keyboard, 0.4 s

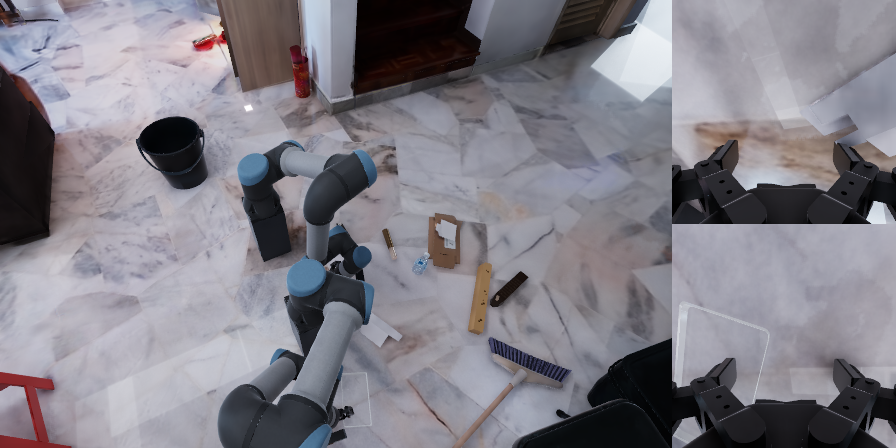R 2 1426 203, 24 97 8, -92 26 -29, 85. L -24 1425 734, -44 90 5, 12 11 -99, 85. Camera 1451, 0 80 60, 100 0 0

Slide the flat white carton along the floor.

L> d110 s55 i1 q14 l4
